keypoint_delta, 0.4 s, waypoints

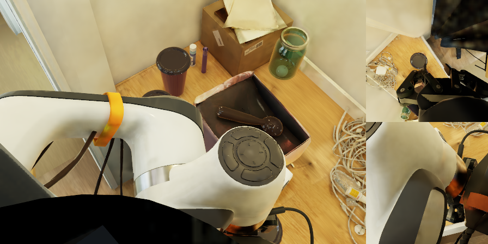R 93 669 144, 7 100 0, -100 7 0, 60. Camera 958, 0 87 50, 100 0 0

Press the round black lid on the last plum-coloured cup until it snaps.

R499501500496500499505499499
